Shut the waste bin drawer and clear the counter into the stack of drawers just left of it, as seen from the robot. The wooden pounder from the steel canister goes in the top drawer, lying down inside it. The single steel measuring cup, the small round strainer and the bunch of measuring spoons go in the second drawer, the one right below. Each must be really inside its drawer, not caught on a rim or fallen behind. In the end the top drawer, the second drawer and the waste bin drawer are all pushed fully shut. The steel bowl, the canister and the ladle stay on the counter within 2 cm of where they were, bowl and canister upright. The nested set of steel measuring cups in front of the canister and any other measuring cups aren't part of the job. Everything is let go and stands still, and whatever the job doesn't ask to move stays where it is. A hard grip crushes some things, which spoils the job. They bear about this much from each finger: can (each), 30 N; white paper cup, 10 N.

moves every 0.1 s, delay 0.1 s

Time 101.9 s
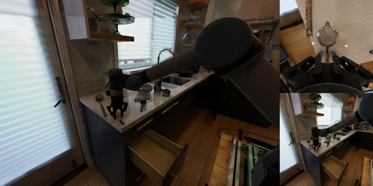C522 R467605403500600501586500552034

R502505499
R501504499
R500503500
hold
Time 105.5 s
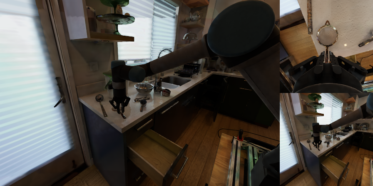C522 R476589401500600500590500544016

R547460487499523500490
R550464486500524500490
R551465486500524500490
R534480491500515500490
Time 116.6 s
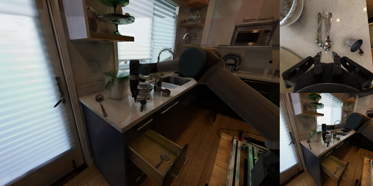C522 R490602469500600500544500410040

R499509498
R499501498
R499501498
R499501498
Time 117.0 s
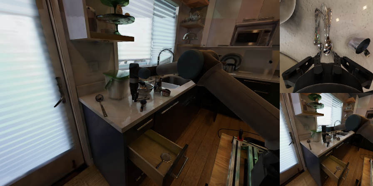C522 R490605468500600500542500409040

R499501498
hold
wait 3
R500500500500500500460
R500500500500500500460
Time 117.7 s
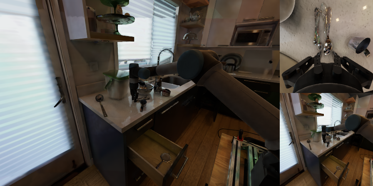C522 R490605468501600500542500409040

R500500500500500500460
R500500500500500500475
R500500500500500500479
R500500500500500500479
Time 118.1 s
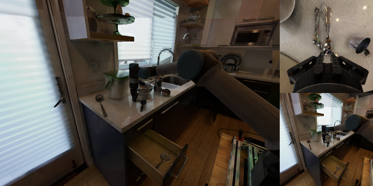C522 R490605468501600500542500409021

R500500500500500500479
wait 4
R504480491
R508459482
R514447470500495500490
R516448465500491501490
R518453459500487501490
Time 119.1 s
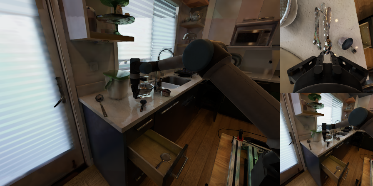C522 R494591459501600499547499412021

R519453457501488501490
R520455456501487500490
R520456455501488500490
R520458454501487501490
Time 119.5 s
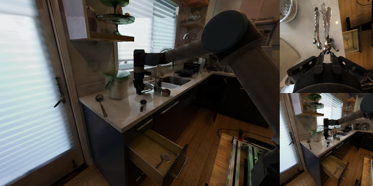C522 R502576443501600499560499420021

R521460453501488501490
R521460453501487501490
R521461453500488500490
R514474469500492500490
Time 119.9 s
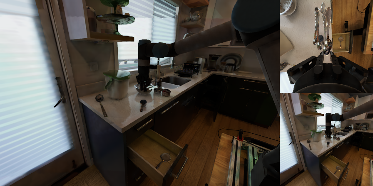C522 R510563426501600500572499430021

R506487487500497501490
R500496500
R500497500
R500496500
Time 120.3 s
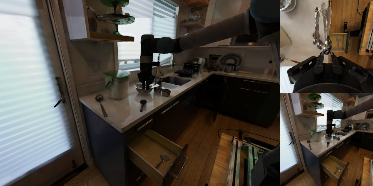C522 R511560423500600499574499432021

R500496501
R500497501
R500498501
R500498501
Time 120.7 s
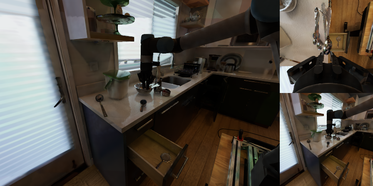C522 R511560423500600500574500432021

hold
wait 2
R500505498
R499522492
R499545482
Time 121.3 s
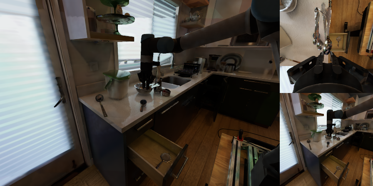C522 R511562422500600500574500432021

R500566470
R504581459
R510590448
R516590441
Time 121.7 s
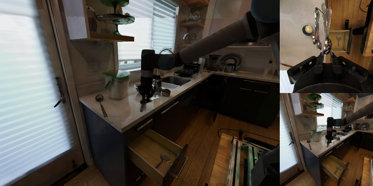C522 R513587410499600500574501432021

R523584436
R527574437
R529561442
R525545453
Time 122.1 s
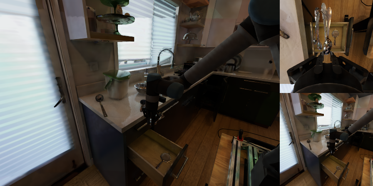C522 R522614388499600500574501432021

R518528468
R508515484
R503507494
R501504497
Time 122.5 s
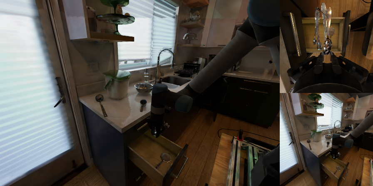C522 R526620381499600500574501432021

R501503497
R501503497
R501503497
R501502498
R501502499
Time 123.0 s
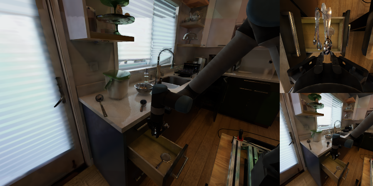C522 R526620381500600500574500432021

hold
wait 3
R498506502
R492522507
R484544514
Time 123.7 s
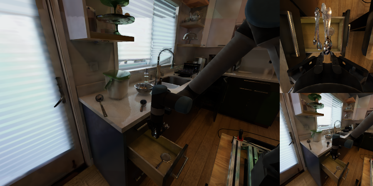C522 R526623381500600500574500432021

R479567520
R479583520
R482594517
R487597512
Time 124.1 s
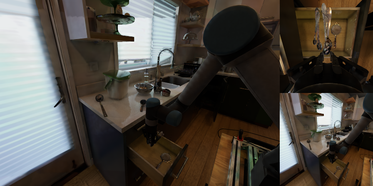C522 R519651387500600500574500432021

R493590507
R497575503
R499548501
R499522501
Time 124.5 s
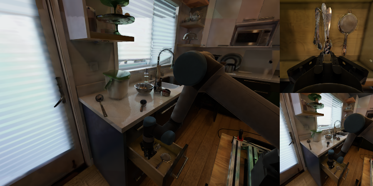C522 R517680389500600500574500432021

R499504501
R499499502
R499499502
R498499502
R498499502
hold
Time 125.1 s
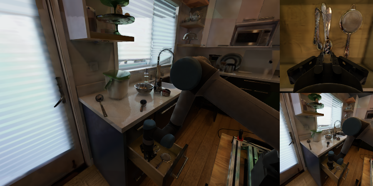C522 R517681389500600500574500432021

hold
hold
R500499501500500500540
R500499500500500500540
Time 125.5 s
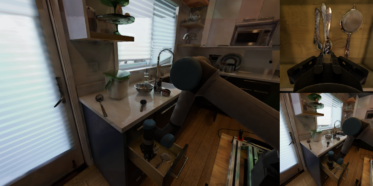C522 R517681389500600500574500432021

R500499500500500500540
R500499500500500500540
R501474499500500500534
R503450497500500500521
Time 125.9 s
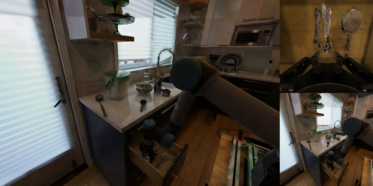C522 R517680389500600500574500432069

R504431497500493500508
R504433497500487500500
R503433497500483500500
R503433497501484500500
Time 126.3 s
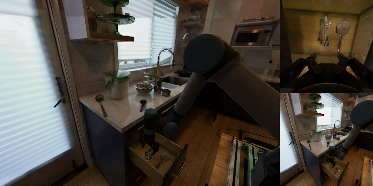C522 R518655388500600500582500442077

R502433498500484500500
R501433499500483500500
R500433500500483500500
R499433501500483500500
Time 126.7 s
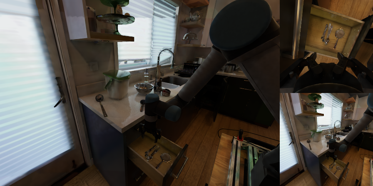C522 R518630388500600500592500460077

R497434503500483500500
R494433505500483500500
R495458504500489500500
R498481502500496500500
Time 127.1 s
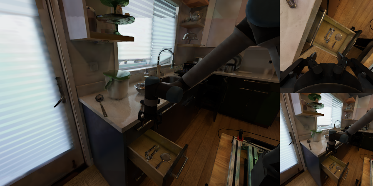C522 R517608389500600500598500479077

hold
hold
hold
hold
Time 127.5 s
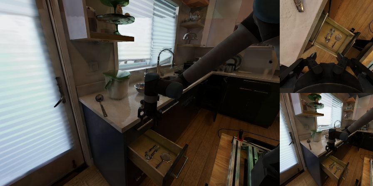C522 R517607389500600500598500479077

R497499507
R490494528
R482486557
R479480583
R482476596
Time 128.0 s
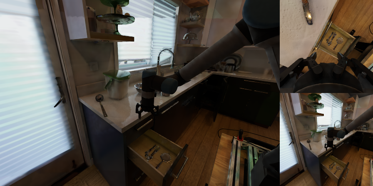C522 R511603406500600500598500479077

R488474600
R495475593
R500480576
R502488548
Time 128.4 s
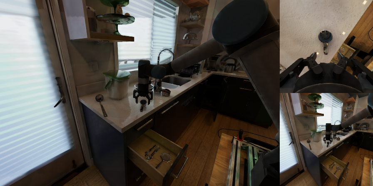C522 R508593439500600500598500479077

R502496522
R502501506
R501503501
R501503500
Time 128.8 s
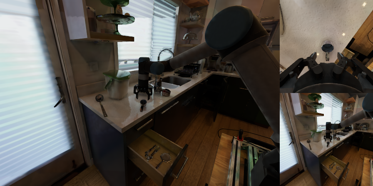C522 R508592445500600500598500479077

hold
hold
hold
R502512505
R505533515
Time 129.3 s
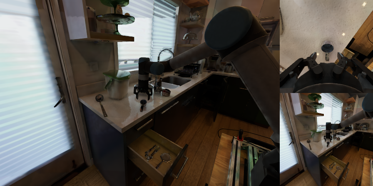C522 R508593445500600500598500479077

R507542518
R505529512
R502509503
hold
